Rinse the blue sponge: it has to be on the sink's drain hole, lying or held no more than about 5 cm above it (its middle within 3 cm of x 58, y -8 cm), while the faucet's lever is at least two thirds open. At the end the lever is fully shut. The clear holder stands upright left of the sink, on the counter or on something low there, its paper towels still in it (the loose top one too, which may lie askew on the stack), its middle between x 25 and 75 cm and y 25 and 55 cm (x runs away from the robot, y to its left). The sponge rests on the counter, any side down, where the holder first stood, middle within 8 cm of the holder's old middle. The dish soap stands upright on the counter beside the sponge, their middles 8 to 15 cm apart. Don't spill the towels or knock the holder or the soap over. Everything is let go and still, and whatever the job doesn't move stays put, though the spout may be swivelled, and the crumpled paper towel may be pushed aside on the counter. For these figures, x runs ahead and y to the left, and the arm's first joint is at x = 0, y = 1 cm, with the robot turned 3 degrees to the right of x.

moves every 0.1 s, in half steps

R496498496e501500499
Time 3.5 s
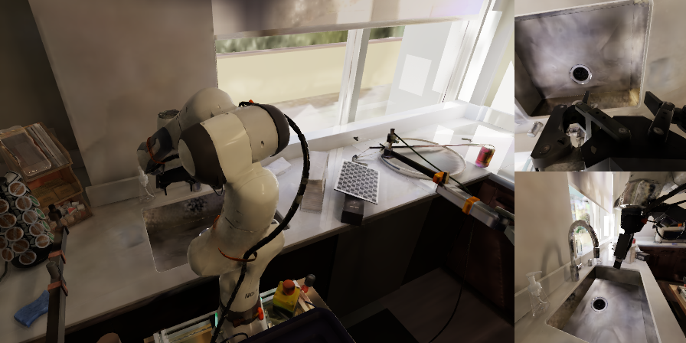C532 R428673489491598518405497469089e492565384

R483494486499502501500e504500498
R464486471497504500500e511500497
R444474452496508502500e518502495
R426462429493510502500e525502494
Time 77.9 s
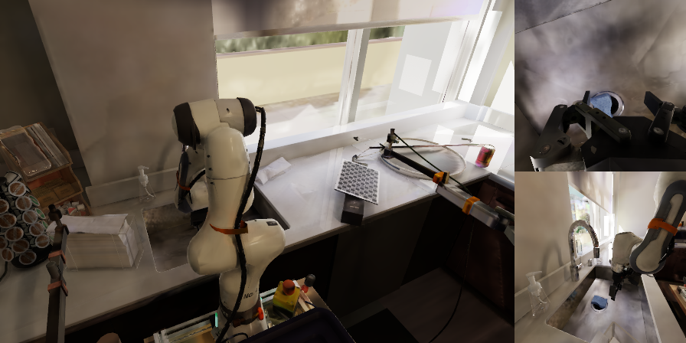C532 R451735504499600504401499484089e475578439

R513572559
R503572566504498504500
R496574576504498504500
R493564565504498504500
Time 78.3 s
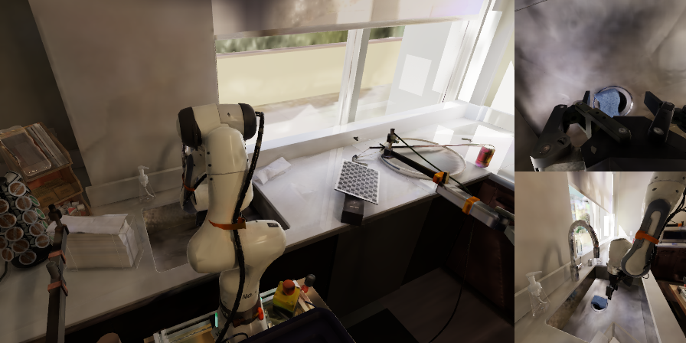C532 R454742513498600504401499483089e475585448

R487566571504498504500
R482564577504498504500
R478564581504498504500
R479558568
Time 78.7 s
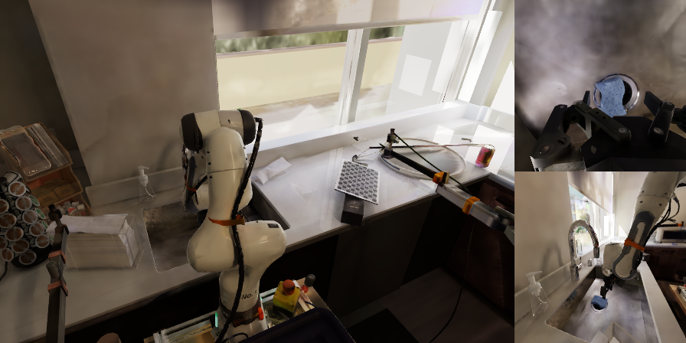C532 R453748523498600506402499482089e474592455

R481556560
R483552550500498503500
R484546543
R487540537
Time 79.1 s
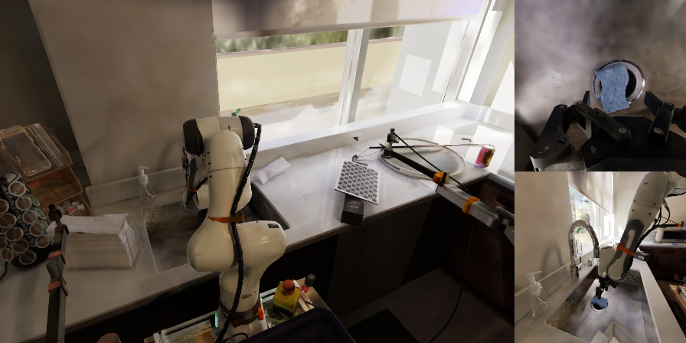C532 R451753531497600507402498482089e474598460

R488536530
R489534523
R489532517499496501500
R488530513
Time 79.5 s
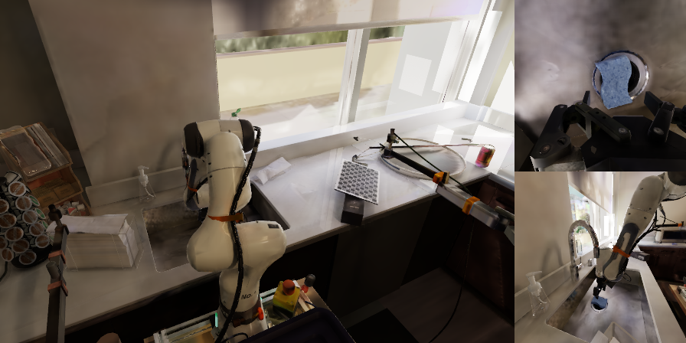C532 R450755536497600508402498482089e474602463

R489530512
R490530510
R492528506
R493524502
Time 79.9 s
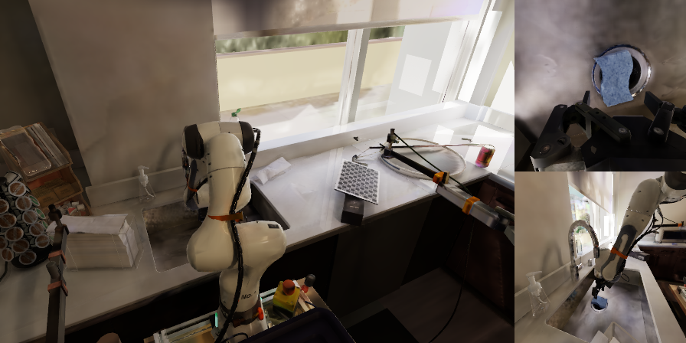C532 R450756538496600508402498481089e473604464

R494522497
R494520494
R494520492
R494518492
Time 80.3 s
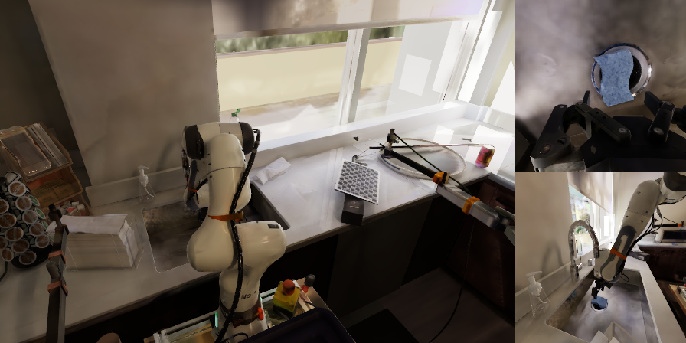C532 R449757538496600508402498481089e473605464

R496516493
R497512497
R499506499
hold
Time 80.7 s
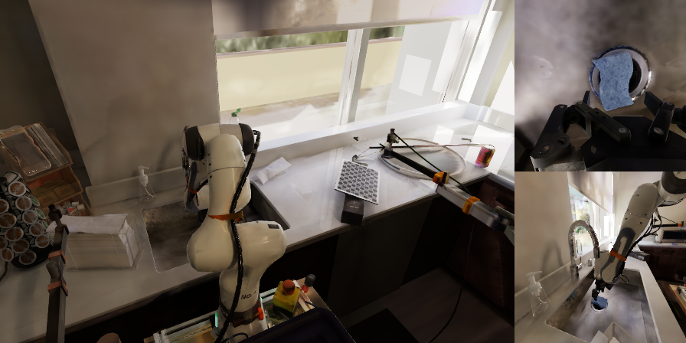C532 R449759538496600506402497480089e473606465

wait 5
R501516496501498501500
R501528493501496501500
R501540490
R500536494503496500500
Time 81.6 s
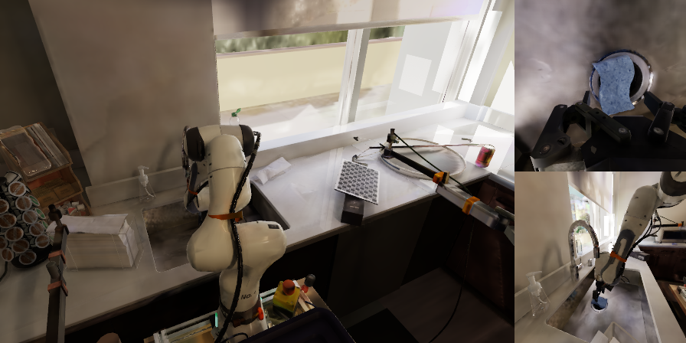C532 R449762536496600505402497479089e473608466

R497534500
R496530507
R496528510
R496526510
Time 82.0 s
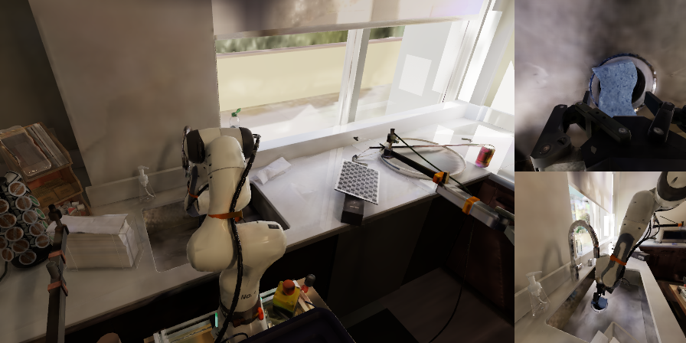C532 R449766535496600505402497478089e473610467

R496526510
R496526510
R496522510
R496518510
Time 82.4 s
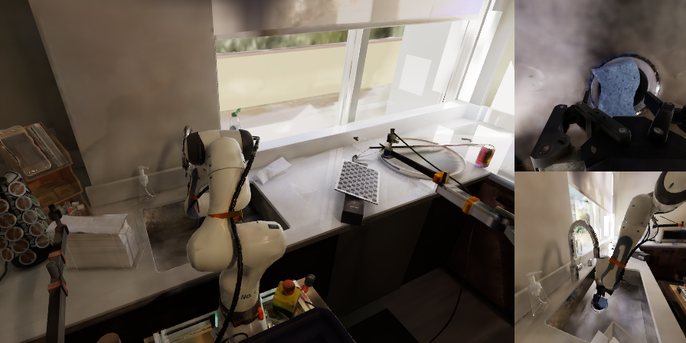C532 R449768536496600505402497479089e473612468

R496514510
R496510510
R497508509
R497506509504498501460
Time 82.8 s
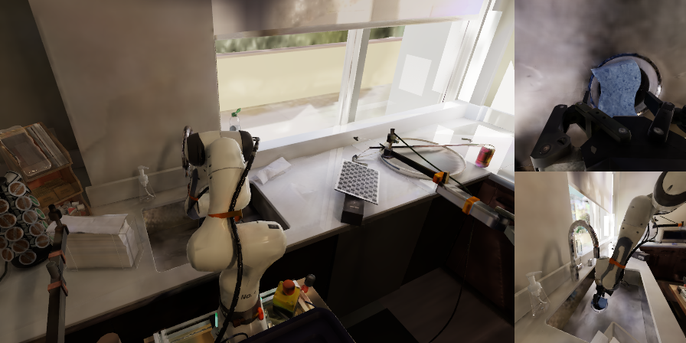C532 R449769536496600505402497479087e473613469

R499506507504498501460
R497506506503498500460
R500506503503498500460
R500502503501498499460
